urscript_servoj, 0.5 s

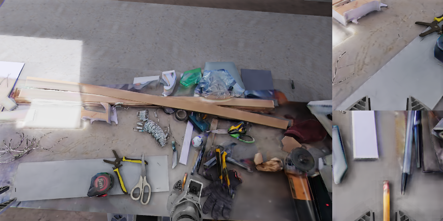R joints 28 -35 -144 -143 165 41 -55, 397 -146 28, 32 -12 -94, -34 -94 0, 21. L joints 154 62 -69 -115 -42 32 -58, 380 410 154, 48 -47 -74, -70 -72 0, 38. Camera 436 -53 706, 38 -4 -92, -1 -100 4
servoj([0.4965, -0.6040, -2.5144, -2.4909, 2.8728, 0.7157, -0.9622]) # right
rq_move(210) # right
servoj([2.6833, 1.0907, -1.2031, -2.0066, -0.7262, 0.5634, -1.0082]) # left
rq_move(174) # left

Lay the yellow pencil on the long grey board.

servoj([0.4824, -0.5972, -2.5244, -2.4835, 2.8633, 0.7242, -0.9538]) # right
rq_move(175) # left
